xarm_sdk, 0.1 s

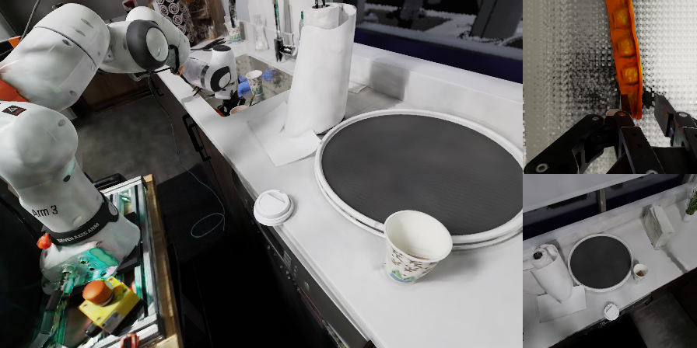R 498 595 -145, -2 22 -98, 99 12 1, 30. Camera 282 -495 476, 19 71 -68, 91 -39 -16
arm.set_servo_cartesian([497.8, 594.8, -144.9, 179.7, -12.8, 96.7])
arm.set_gripper_position(289)

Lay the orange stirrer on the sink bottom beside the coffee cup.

arm.set_servo_cartesian([497.5, 593.9, -141.9, 180.0, -13.2, 96.6])
arm.set_gripper_position(286)
